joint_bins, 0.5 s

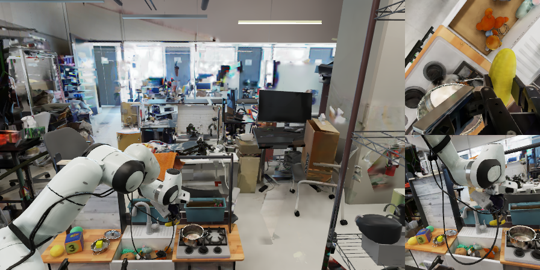R joints -43 46 18 -100 -8 151 22, 626 -282 281, 16 8 -98, 71 68 17, 28. Camera -423 -478 1099, 96 2 -28, 3 -100 0

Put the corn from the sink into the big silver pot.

132 151 118 178 126 94 119 0
